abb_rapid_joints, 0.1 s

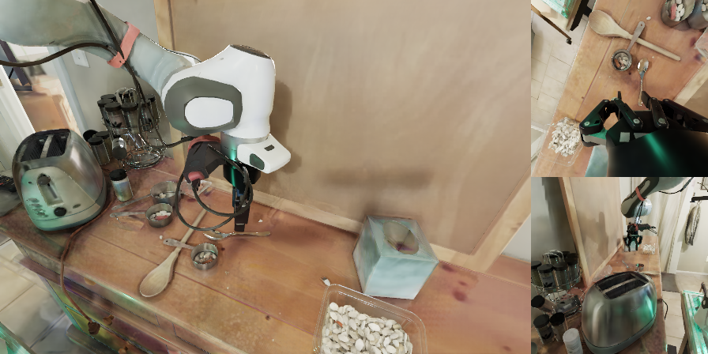R joints -13 11 -25 -117 4 123 17, 445 -342 116, -5 4 -100, 84 54 -2, 49. Camera 78 -565 528, 75 34 -57, 44 -89 6
MoveAbsJ [-13.2,10.5,-25.3,-117.2,4.1,122.6,17.0], vmax, fine, tool0;
g_MoveTo 49.2;

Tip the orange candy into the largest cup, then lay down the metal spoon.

MoveAbsJ [-13.5,7.8,-25.6,-119.7,3.8,122.7,15.4], vmax, fine, tool0;
g_MoveTo 49.6;
